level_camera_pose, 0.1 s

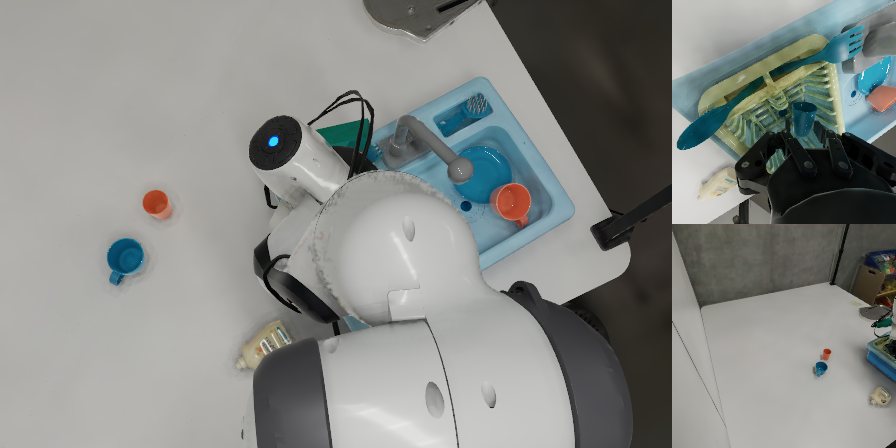R 51 1019 244, 35 94 -6, 94 -34 7, 47. Camera 1097, 0 97 24, 100 0 0
R513755311535594494594466507047

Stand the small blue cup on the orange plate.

R513756312534594495594466508046
